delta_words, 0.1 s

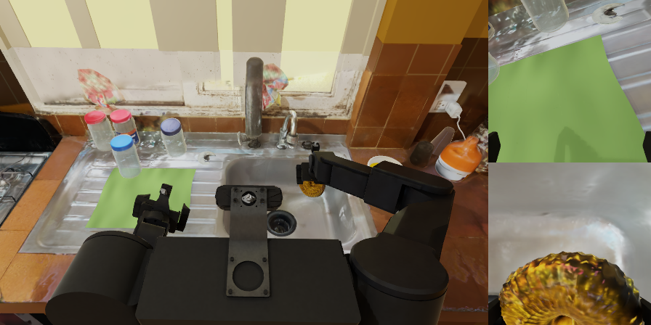R 247 787 732, 2 93 36, 100 -1 -3, 81. L -222 691 557, -2 38 92, 95 29 -10, 99. Camera 907, 0 69 73, 100 -1 0

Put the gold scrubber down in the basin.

R left 6 down 37 near 1 tipaway 0 close 14 L right 0
